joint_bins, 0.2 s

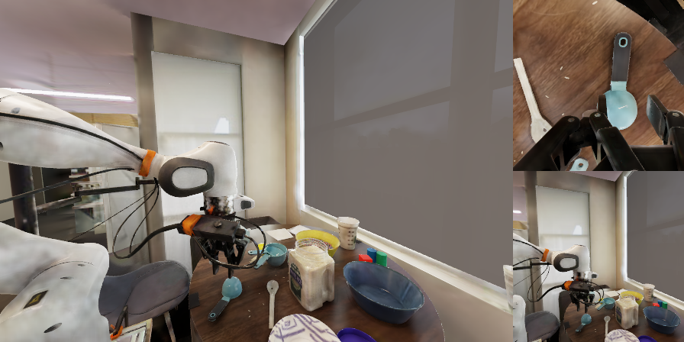R joints 6 -44 -11 -155 -8 111 -44, 315 -33 100, 0 1 -100, -72 69 0, 44. Camera 215 -456 400, 44 90 -6, 90 -44 -2

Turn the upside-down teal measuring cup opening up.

128 128 127 128 127 127 126 127
